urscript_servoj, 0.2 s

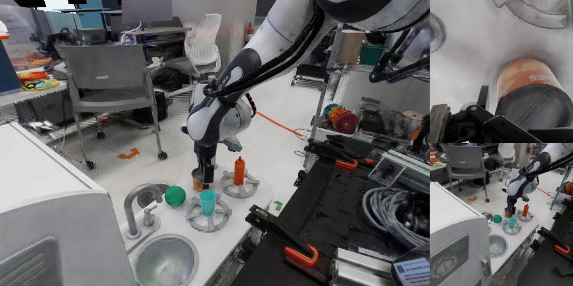R joints -16 87 9 -63 -10 151 -58, 678 -94 30, 5 7 -100, -78 63 1, 88. Camera 240 375 568, 54 -66 -52, -77 -63 0
servoj([-0.2843, 1.5128, 0.1555, -1.1059, -0.1708, 2.6430, -1.0139])
rq_move(0)

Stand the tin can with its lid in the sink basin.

servoj([-0.2861, 1.5223, 0.1570, -1.0893, -0.1691, 2.6399, -1.0175])
rq_move(1)
